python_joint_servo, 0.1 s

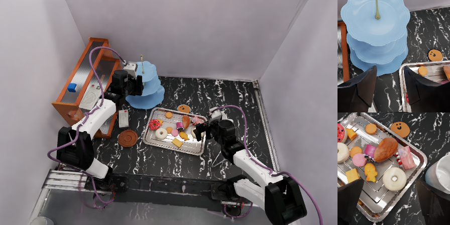R joints 24 59 24 11 -7 0, 290 -152 134, 78 48 -41, 51 -86 -4, 91. L joints -12 85 67 -7 2 -5, 443 199 241, 88 -23 -42, -20 -97 10, 50. Camera -198 8 973, 56 2 -83, 7 -100 2
right.servo_j([0.419, 1.033, 0.419, 0.187, -0.131, 0.000])
right.gripper.move(0.091)
left.servo_j([-0.209, 1.487, 1.171, -0.119, 0.032, -0.091])
left.gripper.move(0.050)

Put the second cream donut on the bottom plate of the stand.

right.servo_j([0.305, 1.178, 0.300, 0.596, -0.407, -0.136])
left.servo_j([-0.191, 1.643, 1.346, -0.039, -0.021, -0.005])
